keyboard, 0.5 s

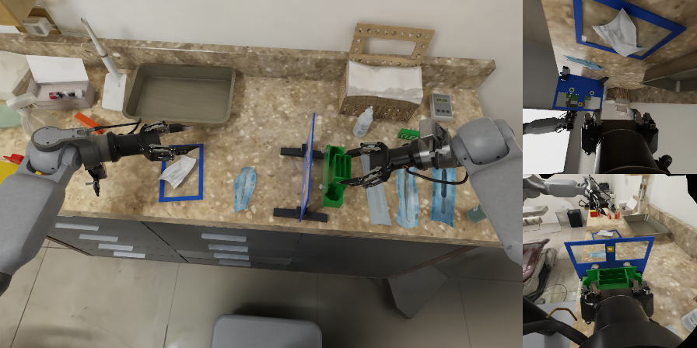R 196 707 351, -77 63 10, 13 0 99, 66. L -171 672 424, 91 27 32, -35 10 93, 61. Camera 821, 0 90 43, 100 0 0

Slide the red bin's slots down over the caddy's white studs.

R> x42 L> a56 s8 k2 q6 j3 x1
